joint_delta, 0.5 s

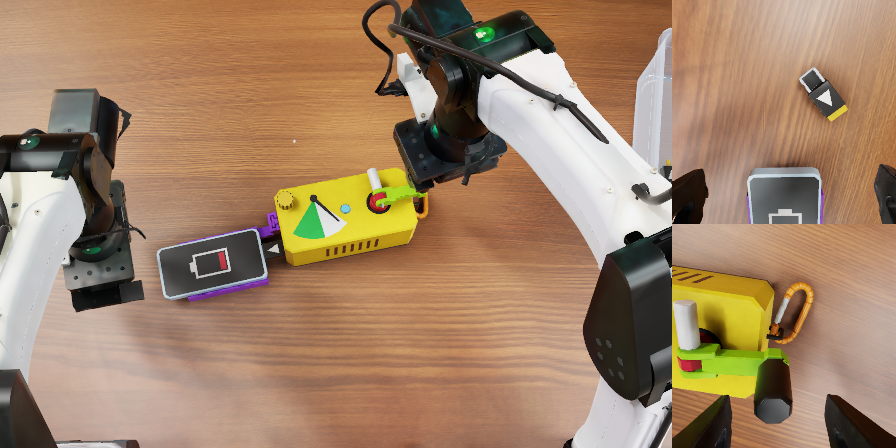R joints 24 111 93 -70 -4 3, 336 -89 123, -1 9 -100, 33 -94 -9, 44. L joints 0 87 59 -65 -7 -102, 241 270 100, -4 11 -99, 98 22 -2, 80. Camera 19 35 906, 31 -2 -95, -1 -100 1

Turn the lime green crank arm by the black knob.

R487486552440506486501 L500500500500500500501
